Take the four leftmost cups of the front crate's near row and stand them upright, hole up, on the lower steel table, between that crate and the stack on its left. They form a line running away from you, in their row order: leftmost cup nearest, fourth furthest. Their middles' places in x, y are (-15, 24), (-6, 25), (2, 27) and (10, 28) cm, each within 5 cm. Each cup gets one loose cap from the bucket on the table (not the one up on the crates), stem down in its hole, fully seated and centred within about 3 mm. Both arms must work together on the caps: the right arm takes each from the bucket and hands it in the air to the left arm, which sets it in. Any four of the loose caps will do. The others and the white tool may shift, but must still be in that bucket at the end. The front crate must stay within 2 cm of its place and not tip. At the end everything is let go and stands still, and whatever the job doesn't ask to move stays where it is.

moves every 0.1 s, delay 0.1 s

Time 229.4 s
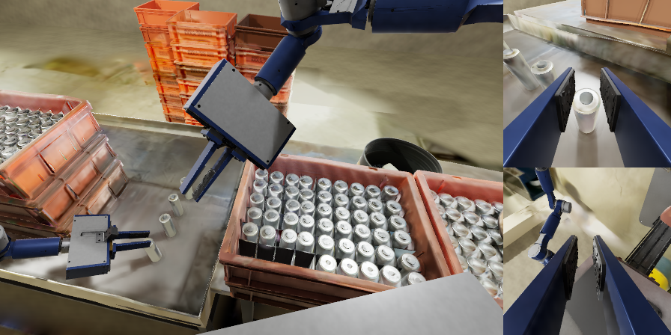C545 R477572310444553436571570495015e576509320 L427661339583544534537500407025e363618242 E488546

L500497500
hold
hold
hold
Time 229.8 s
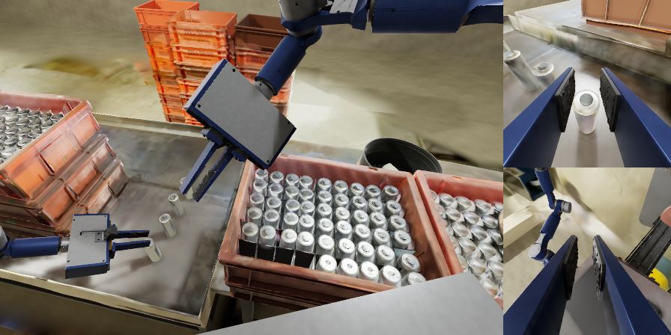C545 R477572310444553436571570495015e576509320 L427660339583544534537500407025e362618242 E488546

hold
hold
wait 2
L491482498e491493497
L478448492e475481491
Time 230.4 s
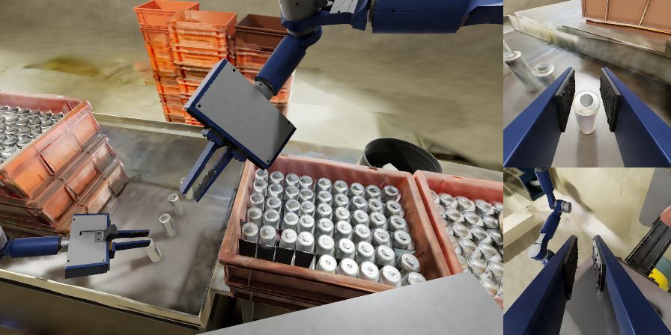C545 R477572310444553436571570495015e576509320 L426659339583545533537500407025e361617242 E488546

L478443488e473479489
L489472493e487489494
L498496498
hold
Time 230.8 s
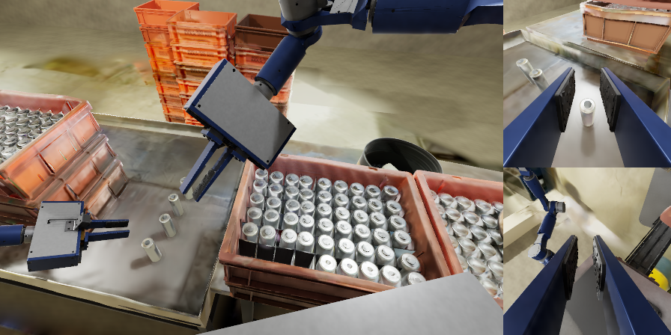C545 R477572310444553436571570495015e576509320 L420642336583544534538501407025e354612239 E488546

hold
hold
hold
hold
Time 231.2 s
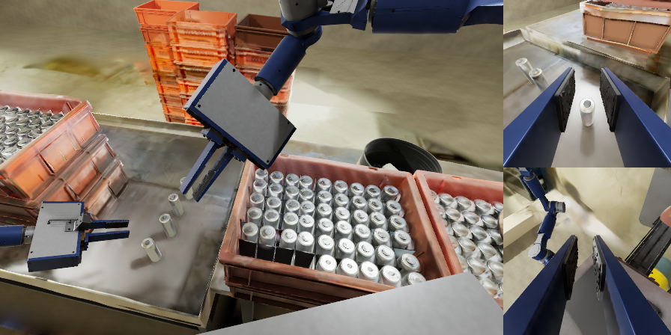C545 R477572310444553436571570495015e576509320 L420642336583545534538501407025e354612239 E488546

hold
hold
hold
hold
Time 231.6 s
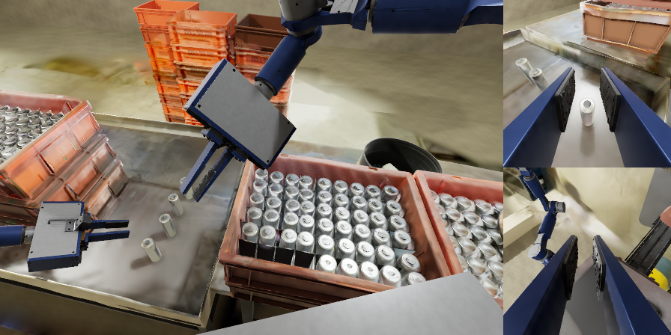C545 R477572310444553436571570495015e576509320 L420642336583544534538501407025e354612239 E488546

hold
hold
hold
hold
